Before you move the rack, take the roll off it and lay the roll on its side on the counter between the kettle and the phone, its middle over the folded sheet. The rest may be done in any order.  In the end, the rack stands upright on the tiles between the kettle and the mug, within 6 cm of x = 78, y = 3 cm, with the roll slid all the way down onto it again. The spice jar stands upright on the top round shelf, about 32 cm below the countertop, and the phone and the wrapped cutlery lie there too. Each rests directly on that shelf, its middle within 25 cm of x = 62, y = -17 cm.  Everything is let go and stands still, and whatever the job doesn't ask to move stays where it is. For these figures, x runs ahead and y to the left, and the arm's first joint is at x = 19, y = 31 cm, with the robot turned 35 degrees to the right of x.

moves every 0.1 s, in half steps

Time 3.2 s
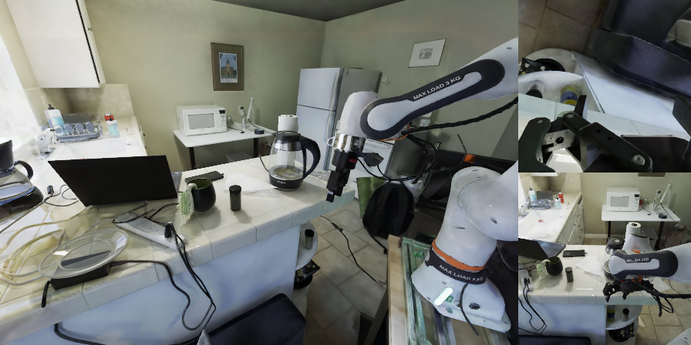C524 R564597401484597482440476423088e668491350

R473494504507492507476
R447488508515486514476
R419480511522478521479
R405478511527474525488
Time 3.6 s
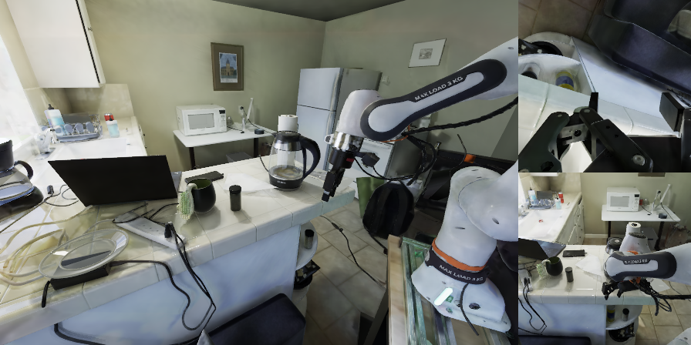C524 R558595402478597489446478418065e668491351

R418484509524478520500
R415484511524476520500
R410482515525474521500
R420484515520478518500
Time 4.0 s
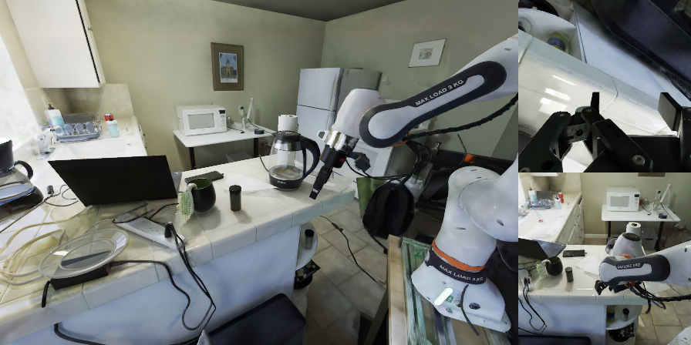C524 R546592403468595498458483411064e666490353

R413484515521480519500
R404484517522480521500
R404484517522482521500
R400486514521484522500
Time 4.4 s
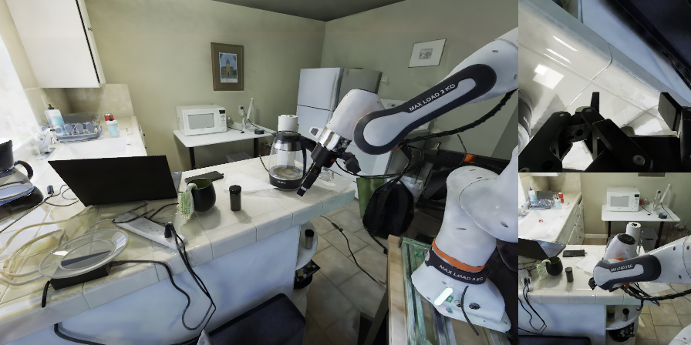C524 R535589405458591505467490406064e661488356

R394486516522486524500
R389484517521488527500
R415490511514492520500
R413492512514494520500
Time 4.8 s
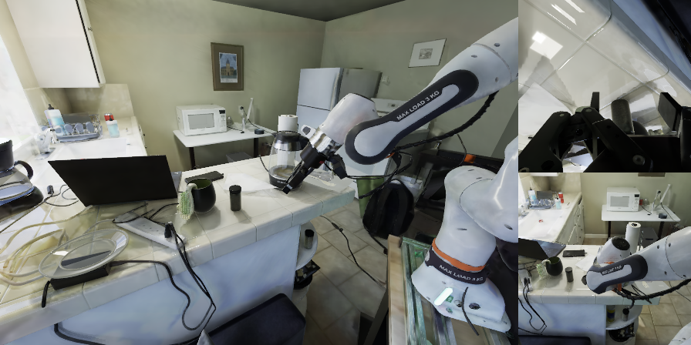C524 R522587406447584511472495404064e653487359

R406490515513496522500
R394486516516498526500
R413492515512498521500
R411494519512502521500
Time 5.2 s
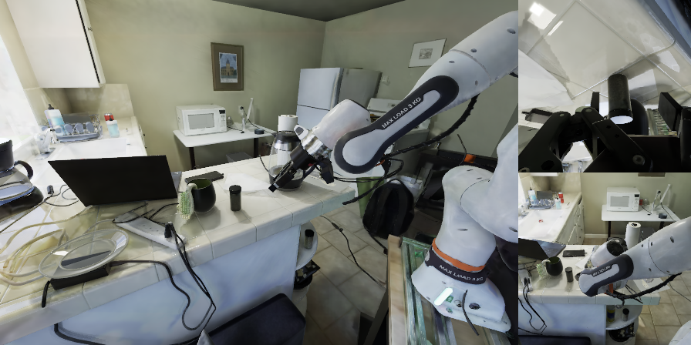C524 R511585407438577516473498404064e643486363

R409494523512504524500
R406492523512504524500
R412494521512504521500
R422494521511506519500
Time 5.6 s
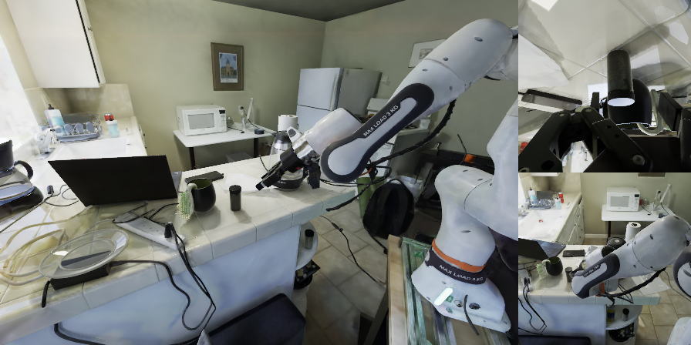C524 R500584408430569520471499404064e633487366

R432494519510506517500
R443494516508506514500
R450494513506506513500
R456492511505504511500
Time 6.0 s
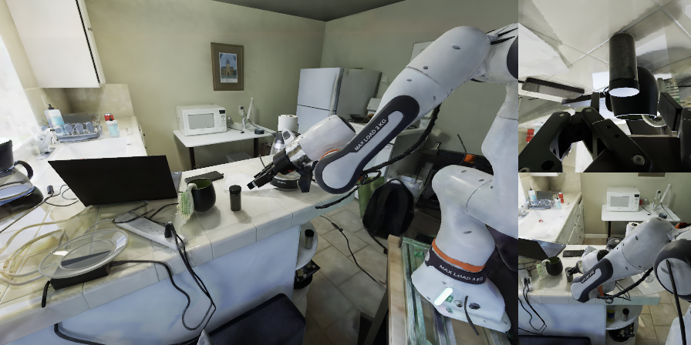C524 R494584410427564524468500405064e625488367

R460492509504504509500
R463492509504504509500
R464492508504504509500
R467494509504504509500
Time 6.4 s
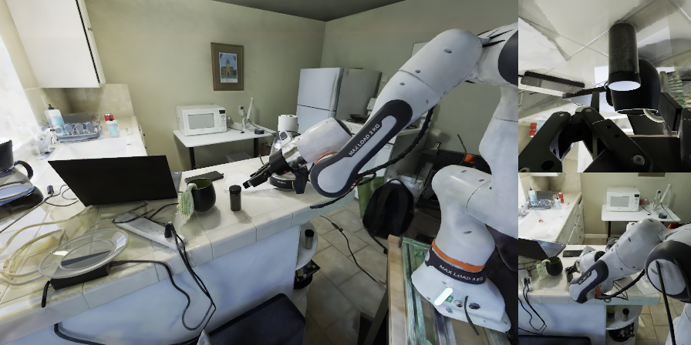C524 R490583411425561526467500406064e622489366

R473494507503502508500
R479496505502502506500
R483494504
R486494505
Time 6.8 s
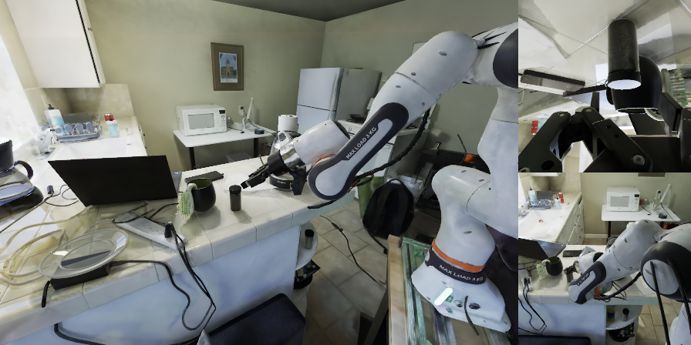C524 R489584411425560527466500406064e620490366

R486492505
R486494505
R489496505
R493498505
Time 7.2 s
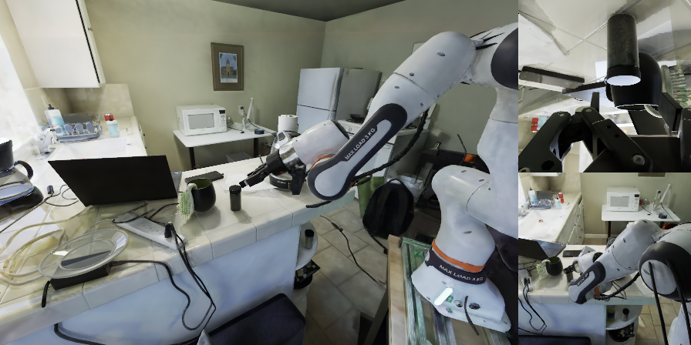C524 R488583411424559527466500406064e619490366

R495500503
hold
hold
hold
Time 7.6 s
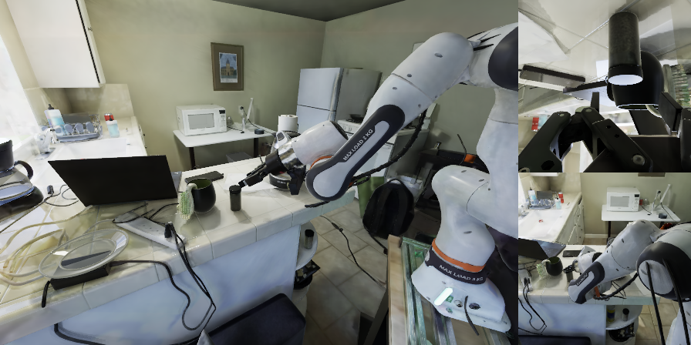C524 R487583411424559528466500406064e618490366

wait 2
R493520500
R483540504
R474558508
R470566516
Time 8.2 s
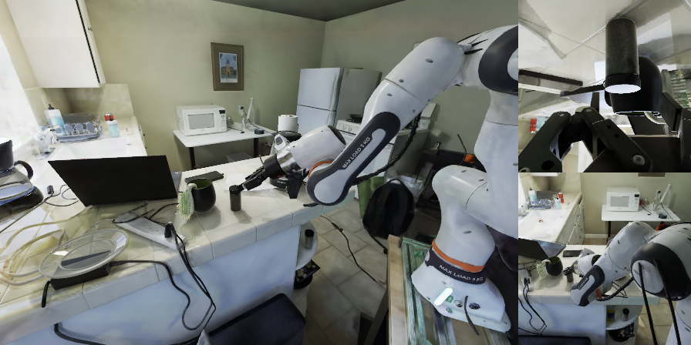C524 R485588411424559527467500406064e614492366

R469558515
R468546513
R468536510
R471526511
